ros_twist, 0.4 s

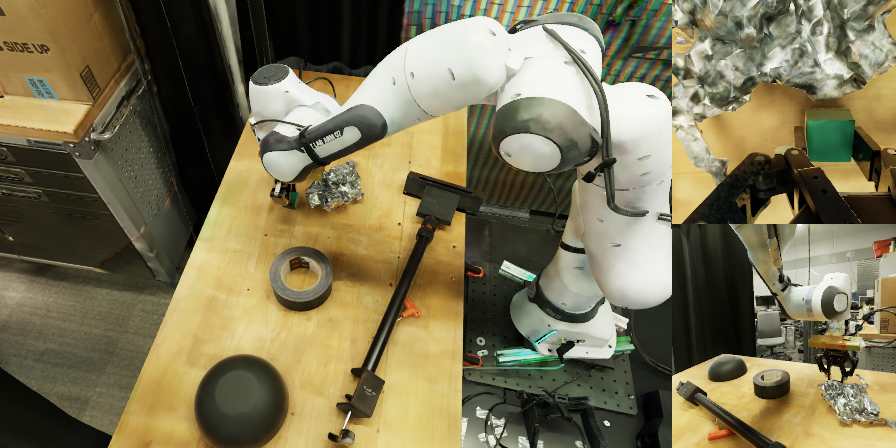R 620 -99 24, -1 -2 -100, 0 100 -2, 34. Camera 352 514 852, 14 -56 -82, -97 -24 0

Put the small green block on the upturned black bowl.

twist: {linear: {x: 0.001, y: 0.001, z: 0.000}, angular: {x: 0.00, y: 0.00, z: -0.01}}
gripper: {position: 0.000}
